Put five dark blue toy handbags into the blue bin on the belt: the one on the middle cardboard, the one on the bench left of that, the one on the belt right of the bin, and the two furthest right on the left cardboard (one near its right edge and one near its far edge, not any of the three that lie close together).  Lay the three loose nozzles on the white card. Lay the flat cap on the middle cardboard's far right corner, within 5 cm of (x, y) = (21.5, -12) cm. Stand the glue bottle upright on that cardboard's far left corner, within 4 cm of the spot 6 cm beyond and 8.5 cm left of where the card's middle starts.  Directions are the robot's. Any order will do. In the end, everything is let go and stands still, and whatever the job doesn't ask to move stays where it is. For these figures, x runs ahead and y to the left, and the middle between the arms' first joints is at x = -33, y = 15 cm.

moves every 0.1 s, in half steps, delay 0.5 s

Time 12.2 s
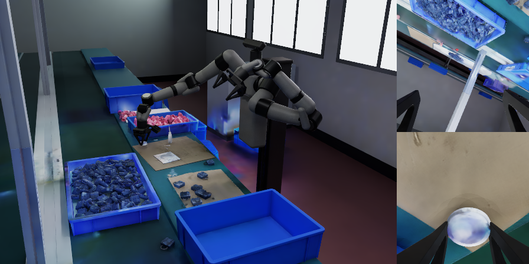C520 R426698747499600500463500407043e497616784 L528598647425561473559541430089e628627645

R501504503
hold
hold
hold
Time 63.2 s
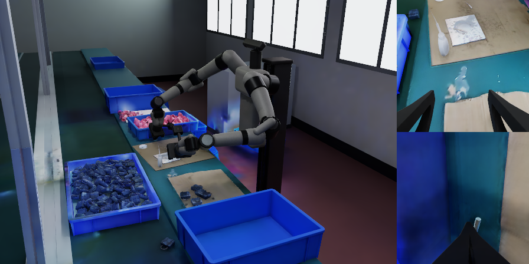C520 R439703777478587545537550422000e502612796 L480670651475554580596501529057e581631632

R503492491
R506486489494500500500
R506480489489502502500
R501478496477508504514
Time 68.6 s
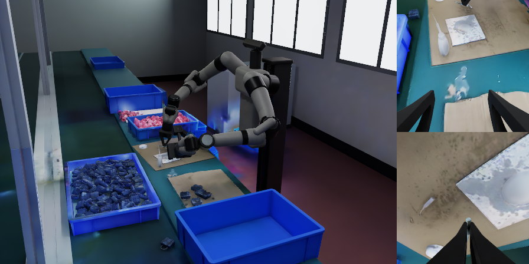C520 R459692724482598505486502401003e505616801 L480670651475554580596501529057e581631632

R501520503
R503508497e497492497
R503504499e497490497
hold
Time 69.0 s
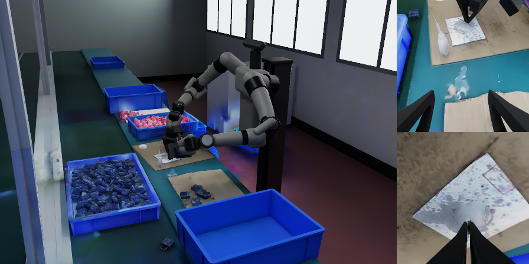C520 R465697711484599502480499402003e504624793 L480670651475554580596501529057e581631632

hold
R500500500498500499514
R500500500498500499513
R499500502501500498510
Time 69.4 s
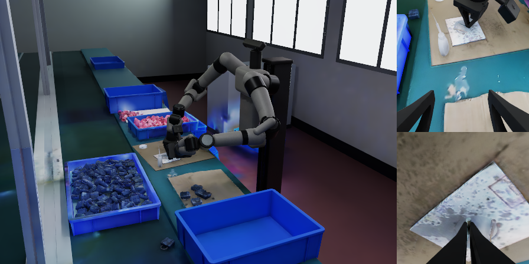C520 R465701712484599504480500402003e505625792 L480670651475554580596501529057e581631632

hold
hold
hold
hold
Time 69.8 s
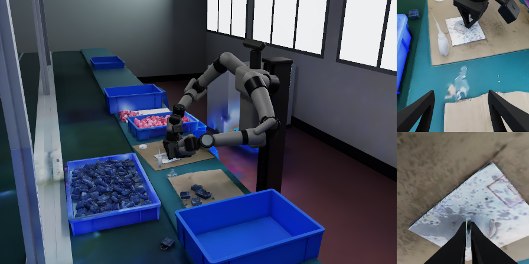C520 R465700711484599503480500402010e504625792 L480670651475554580596501529057e581631632

R501484509
R499470519500502500500
R492468540496520499500
R488476555494538493500
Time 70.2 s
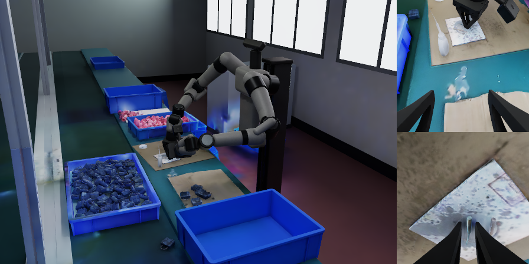C520 R465701712485599503479500402015e504624793 L480670651475554580596501529057e581631632

R481486574495552492500
R487496582494558487500
R490504579494554487505
R488504572495548490505
R493506555497540490500
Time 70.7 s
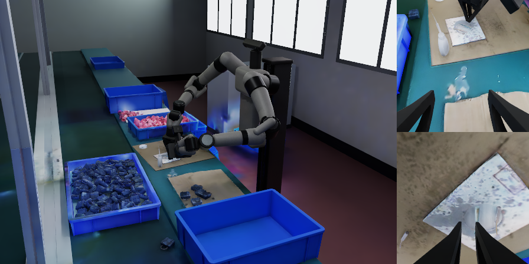C520 R464695716486599502471498404015e505621797 L480670651475554580596501529057e581631632

R493506547498534493500
R495512532498520495500
R495516526499510497500
R497512514
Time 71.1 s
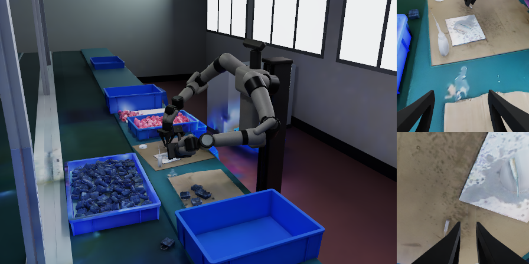C520 R461694731495600501437498422018e509618806 L480670651475554580596501529057e581631632

R499508508
R497502503
R497502501
hold
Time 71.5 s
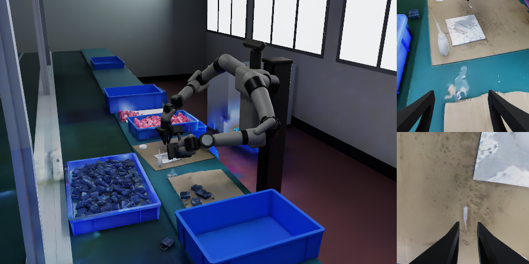C520 R460694738500600500423500436019e511617809 L480670651475554580596501529057e581631632

hold
hold
hold
hold
